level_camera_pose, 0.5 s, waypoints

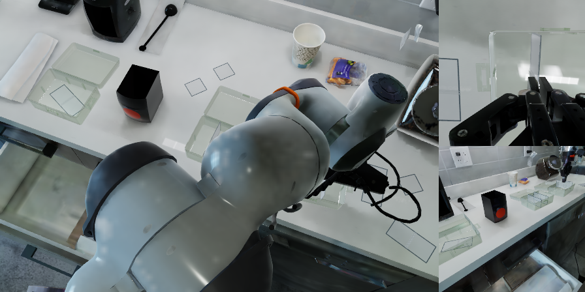R 261 885 376, -4 100 -2, -96 -3 26, 5. Camera 962, 0 89 45, 100 0 0
R565721344496600498404497526005

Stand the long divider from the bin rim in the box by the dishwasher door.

R566721344497600499404498527000
